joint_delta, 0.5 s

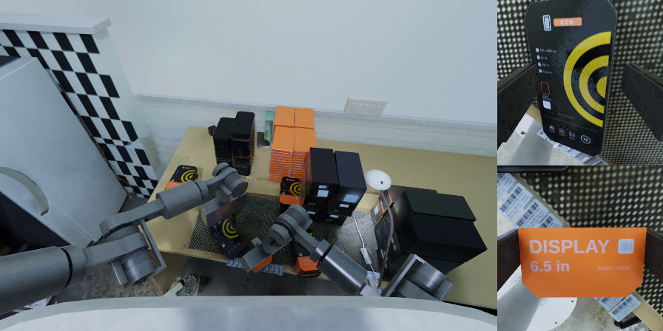R joints 131 -94 -140 -66 25 83 12, 414 -35 37, 20 14 -97, 57 -82 0, 87. L joints -127 -110 145 -39 -20 80 -86, 536 93 61, -2 3 -100, 57 -82 -4, 66. Torso joints 371. Base. Camera 61 1 911, 69 0 -73, 0 -100 0

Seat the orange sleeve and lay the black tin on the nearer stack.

R500500500500500500500498 L514514497512504455513528
